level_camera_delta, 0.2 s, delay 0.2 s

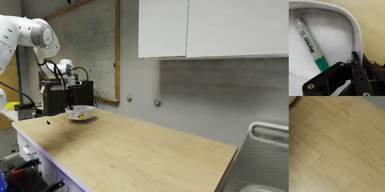R -527 280 1134, 7 100 -4, -95 8 31, 5. Camera 361, 0 15 99, 100 -3 0

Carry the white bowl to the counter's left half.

R492520516501498499495
